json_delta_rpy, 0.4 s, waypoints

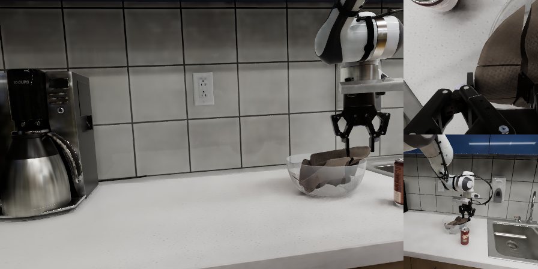R 654 -201 113, -2 1 -100, 45 89 -1, 55. Camera 5 340 244, 98 -17 -10, -18 -98 -5

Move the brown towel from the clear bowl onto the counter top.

{"arm": {"position": {"x": 0.6, "y": 1.1, "z": -11.4}, "rotation": {"roll": -0.6, "pitch": -1.1, "yaw": 0.3}, "grip": 0.54}}
